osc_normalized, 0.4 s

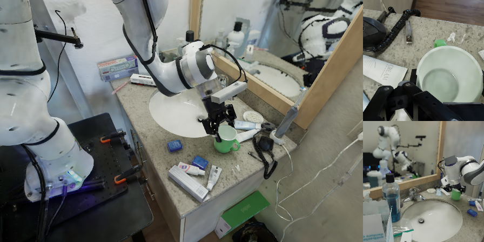R 535 -212 68, 10 -63 -77, -99 -16 0, 76. Camera 157 -500 589, 37 60 -71, 86 -51 2

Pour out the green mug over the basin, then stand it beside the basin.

[-0.003, -0.002, -0.002, 0.000, 0.000, -0.002, 0.05]
